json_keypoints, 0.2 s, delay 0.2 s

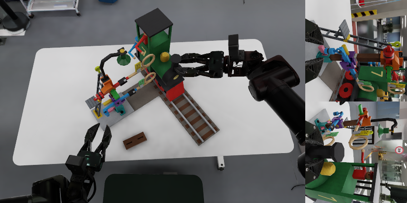R 572 -95 225, 16 95 -26, 99 -17 0, 26. L 368 191 117, 95 -16 -26, -16 -99 -1, 28. Camera 161 -12 856, 39 1 -92, 0 -100 -1
{"right": {"points": [553.0, -209.1, 256.3, 549.9, -91.2, 224.7, 595.1, -98.8, 224.9]}, "left": {"points": [253.5, 209.5, 148.5, 363.9, 167.1, 116.7, 371.8, 214.6, 117.2]}}

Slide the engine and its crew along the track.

{"right": {"points": [545.9, -214.1, 256.4, 555.5, -98.3, 224.8, 575.2, -101.7, 224.8]}, "left": {"points": [253.8, 209.7, 148.6, 364.0, 167.1, 116.7, 372.0, 214.9, 117.3]}}
